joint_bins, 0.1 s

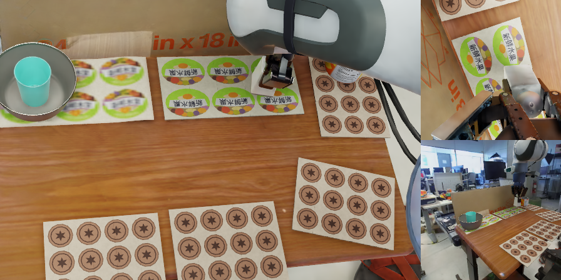R joints -23 37 17 -103 -16 137 -75, 648 -80 81, -1 0 -100, -98 22 1, 32. Camera 159 196 861, 43 -20 -88, -8 -98 19

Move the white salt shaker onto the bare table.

130 124 129 121 128 131 131 0
